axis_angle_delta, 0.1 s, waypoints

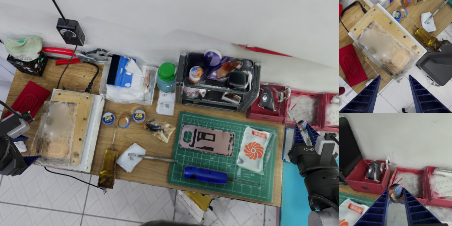R 423 -340 82, 92 17 -35, 19 -98 1, 29. L 256 369 172, 30 -30 -91, -71 -70 0, 57. Camera 168 9 961, 27 3 -96, 13 -99 0

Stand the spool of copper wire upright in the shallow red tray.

right position: 0.1 -0.5 0.0; rotation: 0.73 -0.08 -0.68 0.8; gripper: 2.2
left position: 0.1 0.0 0.0; rotation: -0.01 0.63 -0.77 0.5; gripper: 5.8
